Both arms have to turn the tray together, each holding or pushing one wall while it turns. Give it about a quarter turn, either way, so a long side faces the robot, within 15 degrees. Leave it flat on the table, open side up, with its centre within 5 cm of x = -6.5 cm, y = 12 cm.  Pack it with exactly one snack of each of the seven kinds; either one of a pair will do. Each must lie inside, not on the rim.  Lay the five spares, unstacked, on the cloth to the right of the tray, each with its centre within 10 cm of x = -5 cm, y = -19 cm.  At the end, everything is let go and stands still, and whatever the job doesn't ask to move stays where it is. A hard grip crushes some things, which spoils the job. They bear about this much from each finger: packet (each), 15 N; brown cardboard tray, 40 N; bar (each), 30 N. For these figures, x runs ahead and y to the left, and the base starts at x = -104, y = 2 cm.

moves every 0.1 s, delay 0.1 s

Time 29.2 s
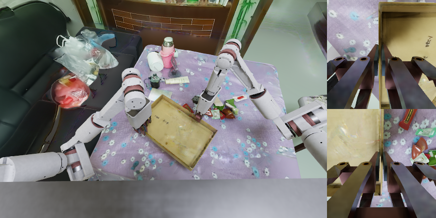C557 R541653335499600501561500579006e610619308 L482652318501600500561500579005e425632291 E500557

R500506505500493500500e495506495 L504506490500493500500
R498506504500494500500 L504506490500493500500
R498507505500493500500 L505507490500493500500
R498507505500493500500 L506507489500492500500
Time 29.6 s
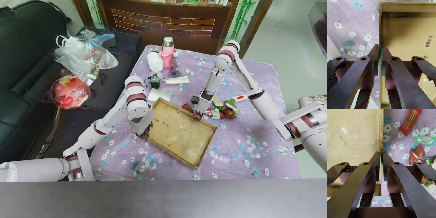C557 R541656337499600501551499586006e610620307 L484656314501600500550500586005e427635286 E500557

R499507505500493500500 L506507489500492500500
R499506504500493500500e495505496 L505507490500493500500
R499507504500493499500e494506496 L505507490500493500500
R496508503499493500500 L506507490500493500500
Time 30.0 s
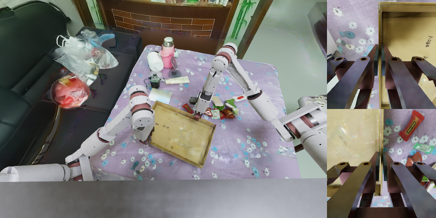C557 R540659340499600502540499591006e610620307 L486659310501600500540499592005e429637281 E500557

R498507504499494500500 L507507490500493500500
R498507504500494500500 L507507491500493500500
R498506503500494500500 L506506492500494500500
R499504502500496500500e495505496 L504504494500495500500e510505483
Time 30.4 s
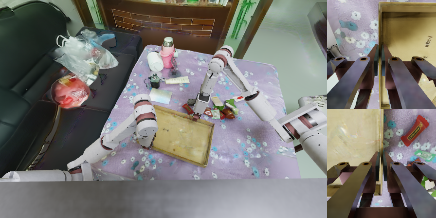C557 R539662341499600501532500595006e609621306 L488661306501600500532500595005e431639277 E500557

R500505501e494508493 L502506497e508505484
R499508499 L502508498
R500508500 L500508499
R500507500 L499507500
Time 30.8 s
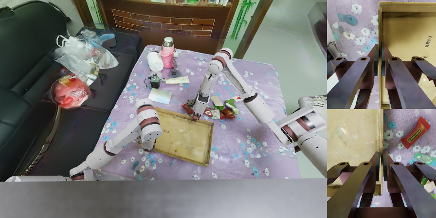C557 R539664342499600501529499596006e608623305 L490664305501600501528499596005e433641273 E500557

R500506499 L500506500
R500505499 L500505500e502502493
R500505500e496506494 L500505500e502502492
R500505500e495506494 L500505499
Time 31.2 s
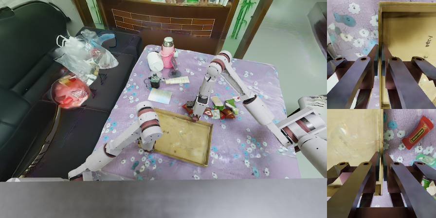C557 R539667342499600501529499596006e608624303 L490667305501600501529499596005e432642271 E500557

R499504499 L500504500
R500503499 L500503500
R500503500 L500503500
R499503500 L500503500
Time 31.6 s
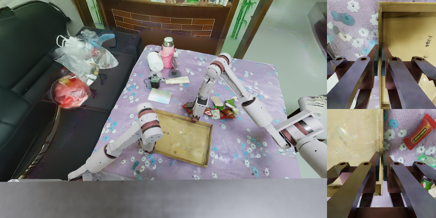C557 R539668342499600501529499596006e608626302 L490668305501600501529499596005e432643270 E500557

R500503500 L500503500
R500502500 L500502500
R500502500 L500502500
R500502500 L500502500
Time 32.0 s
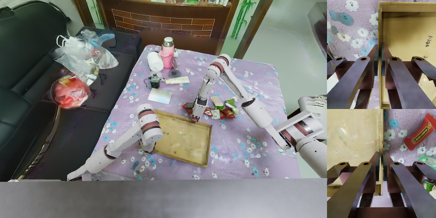C557 R539670342499600501529499596006e607626301 L490669305501600500528499596004e431643270 E500557

R500502500e496504496 L500502500
R500502500e496504495 L500502500
R499502499 L500502500
R500502499 L500502500
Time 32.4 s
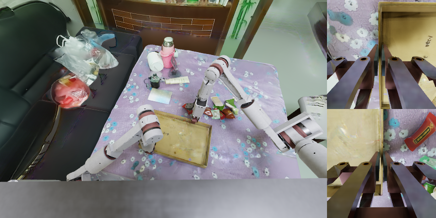C557 R539671342499600501529499596006e607627300 L490670305501600500528499596004e431643269 E500557

R500502500 L500502500
R500502500 L500503500e502501495
R500502499 L500502501e503501495
hold
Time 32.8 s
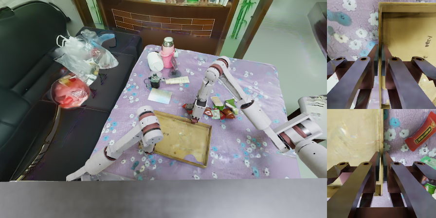C557 R539671342499600501529499596006e607627300 L489671305501600501529499596004e430643268 E500557

hold
hold
hold
R500499500500500500533 L500499500500501500527
R500498500500500500533 L500498500500501500527
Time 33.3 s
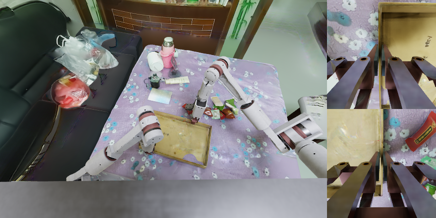C557 R539672342499600501530499596009e607627300 L489671305501600501529499596007e431643268 E500557

R500481500500500500524 L500481500500500500520
R500465501500500500506 L500465500
R498463510500508500500 L492463517
R496468518500515499500 L481468532
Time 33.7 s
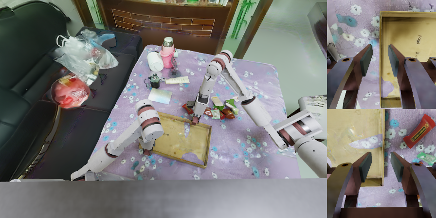C557 R539664341500600500532500595036e605625303 L489663306501600500529499596030e435641271 E500557

R495470520500517500500 L475470539
R495469520500518501500 L475470539
R495470520500518500500 L475470539e487478541
R495470520500517500500 L475470539e483476543
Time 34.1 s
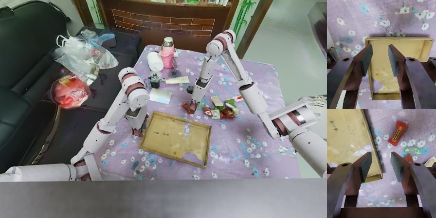C557 R538651349500600499556501583036e598618310 L479650321501600500529499596030e434634284 E500557

R495469520500517500500 L474469540
R496469520500518500500e477484512 L475469539
R495469520501518501500e476484510 L474470539
R494470518500517501500 L474470539e477469537
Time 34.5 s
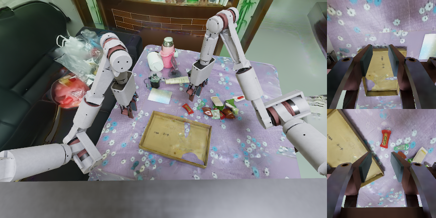C557 R536637359500600500578500562036e589611316 L467637339501600501529499596030e427624299 E500557

R497482511500509500500 L485482523e482479524
R498493504 L494493508
L500499500
hold
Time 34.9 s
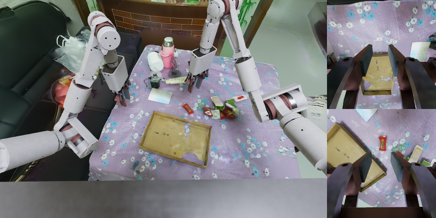C557 R535632362499600500583501556036e586609317 L463632344501600501528499596030e423619306 E500557

hold
R499519503e503509494
R497563509e510526482
R499597509e515539472
R504584502e514532475
R504538497e507515488
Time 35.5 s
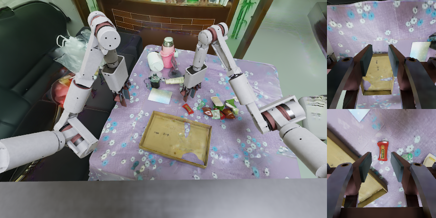C557 R534659365499600500583500556036e589616312 L463632344501600501528499596030e423619306 E500557

R502508498
hold
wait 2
R500511500e504503497
R501534500500499500500e509509492
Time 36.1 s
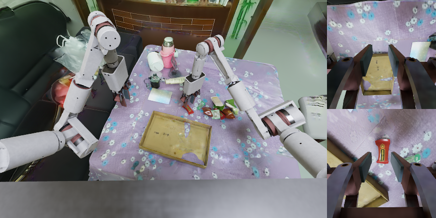C557 R534666365500600500583501556036e591620308 L463632344501600501528499596030e423619306 E500557

R503540499e511510490
R504522498e507506494
R502505499
hold
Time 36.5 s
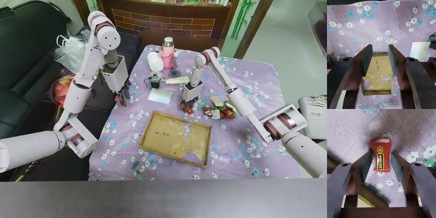C557 R535677364500600499582500557036e593623306 L463632344501600501528499596030e423619306 E500557

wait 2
R500500500
R500502500
R500502500
R500502500
R500502500
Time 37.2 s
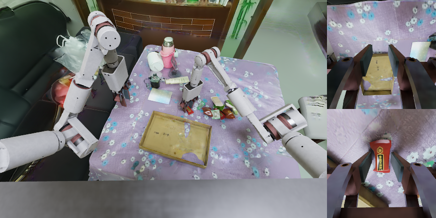C557 R535677365500600500582501557036e593623306 L463632344501600501528499596030e423619306 E500557

R500502500500499500500
R500502500e496505495
R500503500e495505494
R499503499
